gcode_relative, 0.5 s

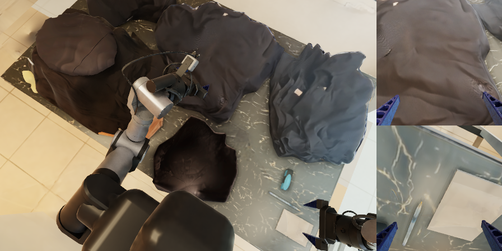R 319 -418 47, -2 26 -97, -92 -39 -9, 102. L 539 219 213, 80 -13 -58, -15 -99 1, 103. Camera 141 11 981, 26 17 -95, 53 -85 0

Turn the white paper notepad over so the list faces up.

T1 G91 G1 X-38.1 Y-39.7 Z-12.1 A3.4 B5.4 C-18.6 S103.0
